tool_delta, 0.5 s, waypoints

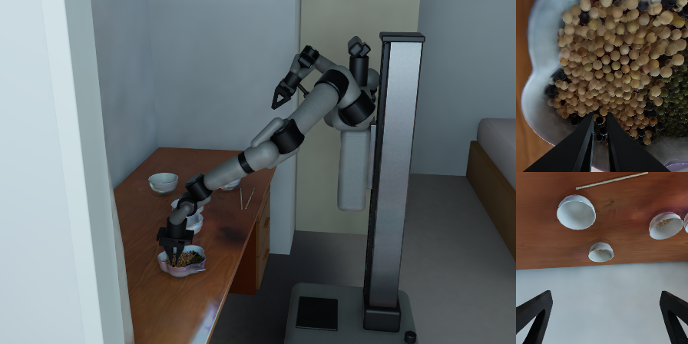R 66 475 2040, -56 83 0, -12 -8 -99, 89. L -249 810 1455, -11 99 0, 99 11 0, 11. Camera 845, 0 34 94, 100 0 0

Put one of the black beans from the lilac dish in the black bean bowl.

L499500506500500500499
